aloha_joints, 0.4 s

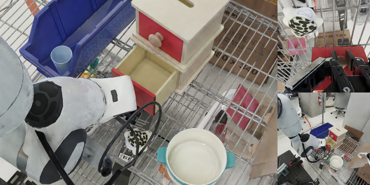R joints 17 45 -5 -129 11 207 4, 623 81 49, 56 -1 -83, 2 100 1, 23. Camera 275 -207 910, 39 28 -88, 59 -81 0
[0.290, 0.790, -0.087, -2.251, 0.184, 3.619, 0.076, 0.26]

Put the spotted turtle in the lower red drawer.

[0.321, 0.629, -0.138, -2.348, 0.115, 3.447, -0.053, 0.54]
